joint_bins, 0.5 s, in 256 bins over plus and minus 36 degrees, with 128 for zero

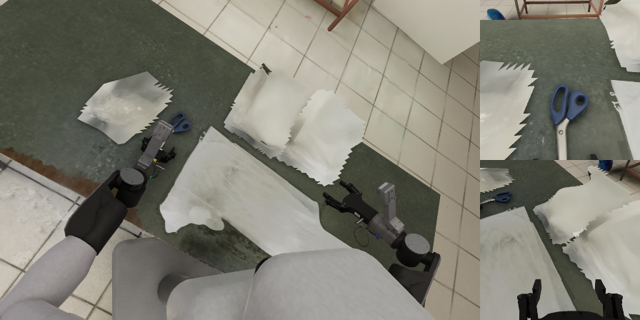R joints -41 17 60 -119 10 25 72, 267 -416 209, 75 34 -57, 42 -91 1, 70. L joints -13 32 47 -89 -37 25 8, 481 79 18, 66 -40 -63, -52 -86 0, 69. Camera 134 198 959, 28 -37 -89, -12 -93 35

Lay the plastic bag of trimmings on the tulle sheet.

128 128 128 128 128 128 128 255 128 134 122 109 121 144 133 255
